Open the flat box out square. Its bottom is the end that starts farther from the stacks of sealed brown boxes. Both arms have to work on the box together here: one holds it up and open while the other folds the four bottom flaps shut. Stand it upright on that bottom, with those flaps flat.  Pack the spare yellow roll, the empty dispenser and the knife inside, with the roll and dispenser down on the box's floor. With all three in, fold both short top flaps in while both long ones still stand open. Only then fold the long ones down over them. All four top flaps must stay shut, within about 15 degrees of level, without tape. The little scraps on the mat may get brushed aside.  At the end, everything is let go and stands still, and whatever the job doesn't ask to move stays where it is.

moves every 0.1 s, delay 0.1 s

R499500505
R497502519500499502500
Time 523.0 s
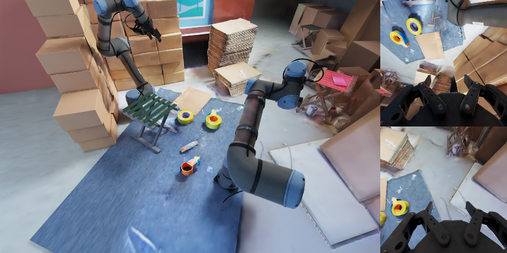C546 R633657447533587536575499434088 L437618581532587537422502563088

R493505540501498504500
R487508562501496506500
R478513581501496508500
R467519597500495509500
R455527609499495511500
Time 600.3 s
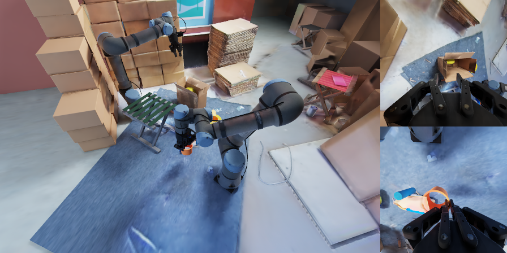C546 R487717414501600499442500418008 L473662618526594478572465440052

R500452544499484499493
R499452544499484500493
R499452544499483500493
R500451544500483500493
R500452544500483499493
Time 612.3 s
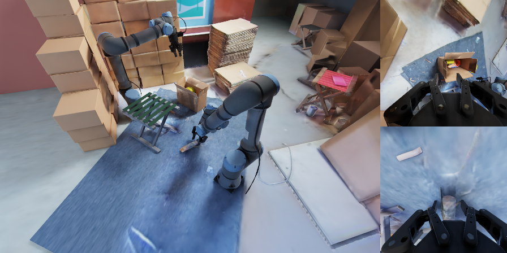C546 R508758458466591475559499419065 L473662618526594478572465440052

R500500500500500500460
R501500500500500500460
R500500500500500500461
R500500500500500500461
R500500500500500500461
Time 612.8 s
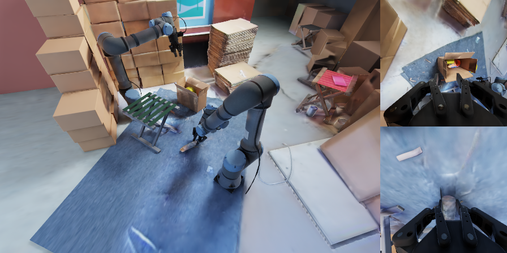C546 R508758458466591475559499419040 L473662618526594478572465440052

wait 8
R505479506
R510458512500501500490
R515445525501504498490
R517450532501507497490
R518453537500508496490
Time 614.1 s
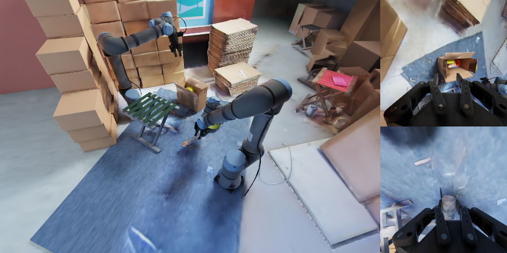C546 R513742465467591476555498417039 L473662618526594478572465440052

R519453537500508496490
R518452537500508496490
R519453538500508496490
R519452538500508496490
R519453538500508496490
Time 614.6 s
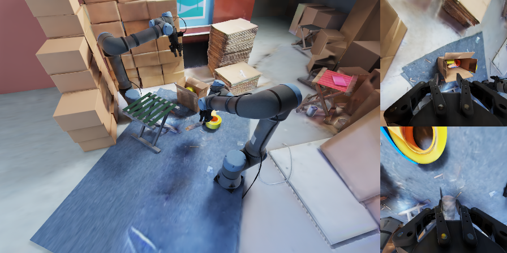C546 R521721482470593480544494411039 L473662618526594478572465440052

R519453537500508496490
R519454537500508496490
R519454537500508496490
R519454537500508496490
R512470524500506498490
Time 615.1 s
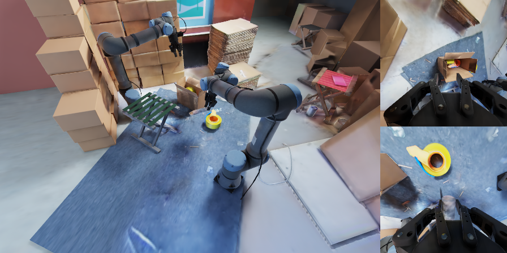C546 R529702497474595483534492406039 L473662618526594478572465440052

R506487511
hold
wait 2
R499498504500501499490
R497494514500503498490
R493488528500507496490
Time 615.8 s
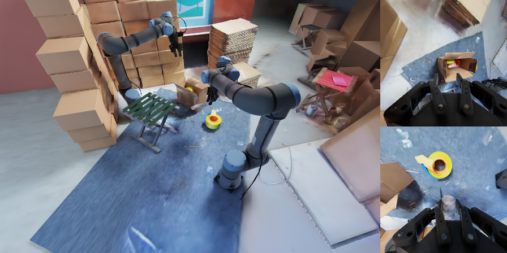C546 R531696502475596484529492405039 L473662618526594478572465440052

R489482543499511494490
R486477554499515492490
R485475563500518491490
R483475567501520490490
R482477569501522490490
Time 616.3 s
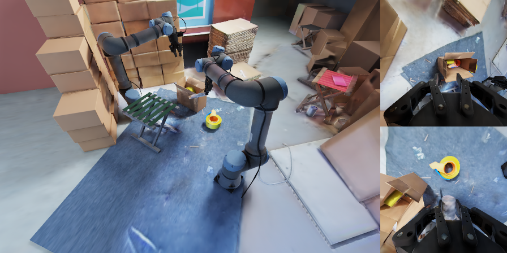C546 R526686527483598489504489401039 L473662618526594478572465440052

R481479568501522490490
R481482565502522491490
R482485560503521492490
R484489554504521493490
R486493545503519493490
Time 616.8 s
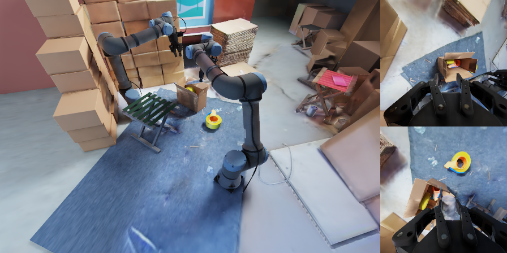C546 R518679553493600495472494404039 L473662618526594478572465440052

R488495536503515494490
R491497526502511496490
R495499516502507498490
R497500507501503499490
R498500502
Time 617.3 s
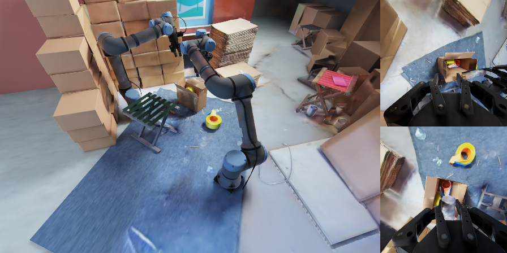C546 R515677566500600500453500411039 L473662618526594478572465440052

hold
hold
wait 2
R499507502
R498526505
R496552509
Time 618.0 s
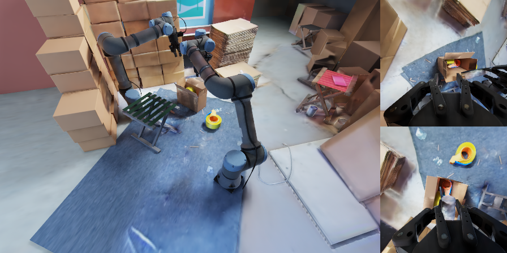C546 R514679567500600500454500411039 L473662618526594478572465440052

R496575509
R497587505
R500592499
R503586493
R504570491
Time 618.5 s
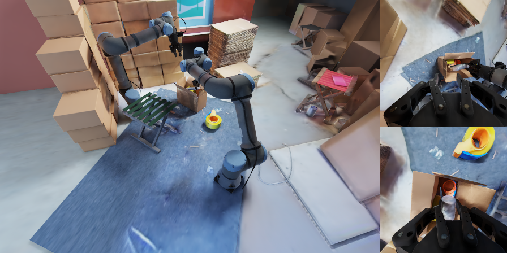C546 R513712569500600500454500411039 L473662618526594478572465440052

R504546491
R502521496
R501506498
hold
hold
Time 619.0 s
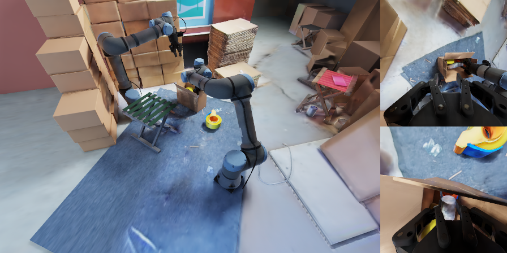C546 R514728566500600500454500411039 L473662618526594478572465440052

hold
R500499500500501500514
R500499500500501500508
R500499500500500500508
hold
hold
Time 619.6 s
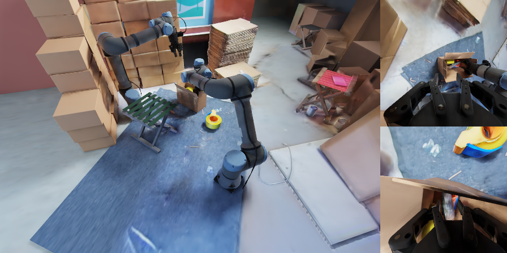C546 R514728566500600500454500411048 L473662618526594478572465440052

hold
hold
hold
R500475500
R500451500
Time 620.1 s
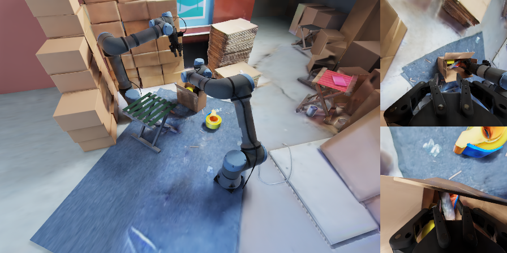C546 R514727566500600500454500411047 L473662618526594478572465440052

R501443500502494501500
R502456499504487501500
R504471497505481501500
R505478497505479501500
R505484497505479501500
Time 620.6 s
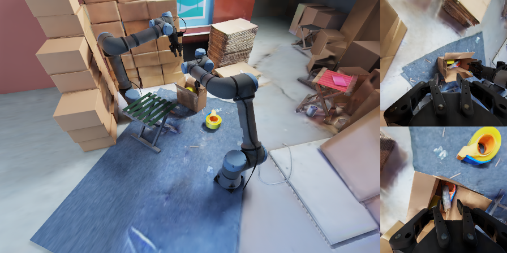C546 R515707566498600505472505404047 L473662618526594478572465440052

R505484498506479501500
R506485496506479501500
R507486495506478501500
R509488493506478501500
R510490491506479501500
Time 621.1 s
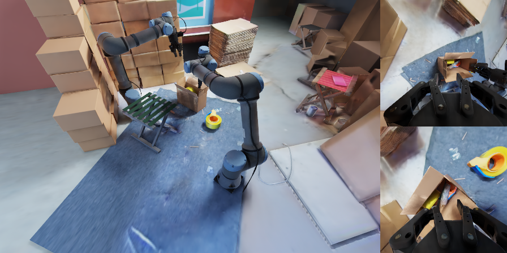C546 R517699564494599514505514401047 L473662618526594478572465440052

R512491490506479501500
R512492490505479501500
R512491490505479501500
R512491490505479501500
R512491490506479502500
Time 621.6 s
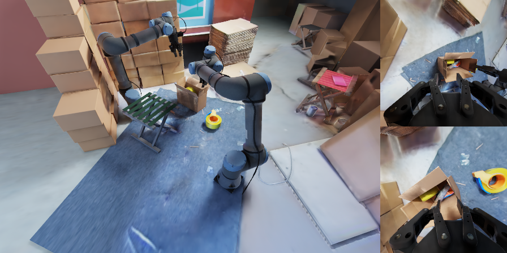C546 R522695560486597519537523410047 L473662618526594478572465440052

R512492490506479502500
R512492489506479501500
R512491490506479501500
R512491490506478501500
R512491490506478501500
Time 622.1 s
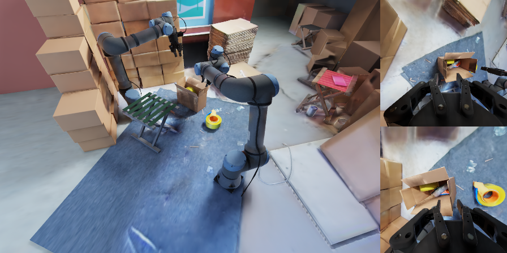C546 R527690555477595522563532430047 L473662618526594478572465440052

R508495493503486501500
R504499497501495500500
hold
R500502500
hold
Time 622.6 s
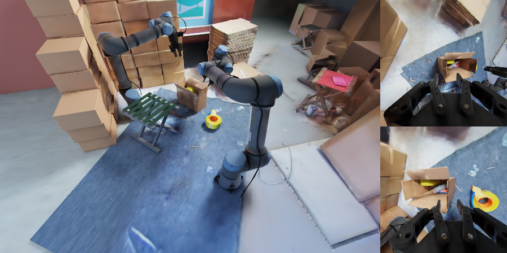C546 R529689554474594522571534438047 L473662618526594478572465440052

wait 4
L501506497
L503522488
L504543476
L502558467
L498563464500501500500
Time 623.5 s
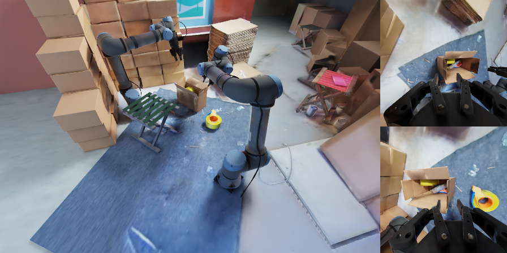C546 R529689554474594522571534438047 L474675611526594478572465440052

L495557466
L495540476
L497518488
L499504497
hold
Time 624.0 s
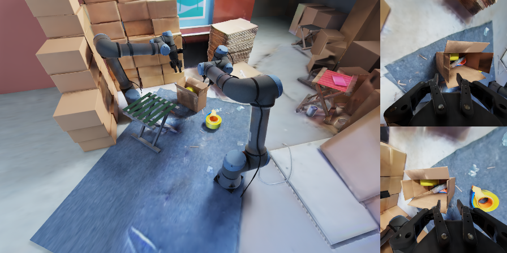C546 R529689554474594522571534438047 L472691602526594477571465439052

hold
hold
R500506500500500500460 L501505499500500500460
R500512500500500500460 L501510499500500500460
R500517500500500500460 L502514499500500500460
R499516500500500500470 L502515499500500501464
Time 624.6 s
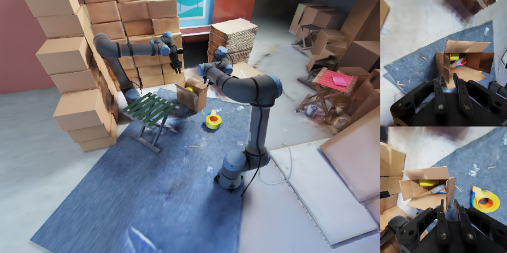C546 R529692554474594522571534438023 L473693601526594478571465439028

R499516500500500500485 L502515499500500501480
R499516500500500500495 L502515499500500500488
R500517500 L502515499
R500511500 L501510499
R499511501 L501511499
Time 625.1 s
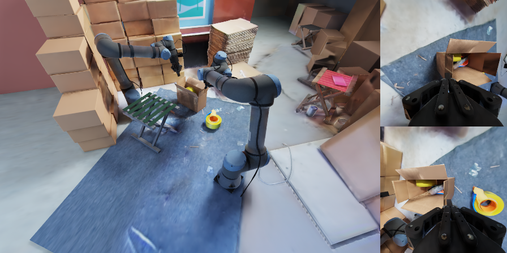C546 R529699554474594522571534438000 L473699601526594478571466439000

R499512501 L501512499
R499517501 L502516498
R500514501 L501513499
R495508505 L505509496
R491504508 L508505493
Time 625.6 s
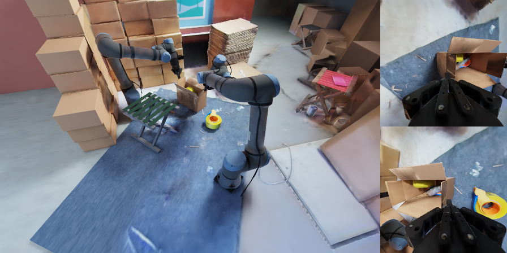C546 R528705554474594522571534438000 L474704600526594478571465439000

R487501511 L512504490
R488501511 L511504491
R487501511 L511504491
R488502511 L511504491
R491501508 L508503493
